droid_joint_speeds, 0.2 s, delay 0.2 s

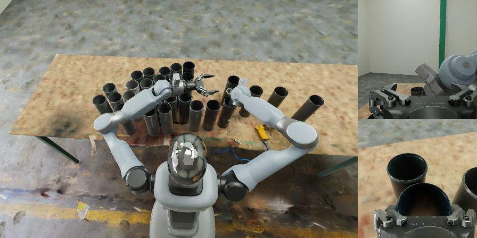R joints -99 -42 68 100 154 -17 50, 636 -326 243, 67 -18 -72, -26 -97 0, 87. L joints 149 52 -138 -96 -88 18 21, 514 -156 457, 20 -98 -2, -98 -20 -6, 103. Camera -198 14 1224, 53 3 -85, 4 -100 -1

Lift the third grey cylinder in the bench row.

[0.01, -0.03, 0.01, -0.03, 0.02, -0.02, 0.02, 0.55, 0.00, 0.00, 0.00, 0.00, 0.00, 0.00, 0.00, 0.00]
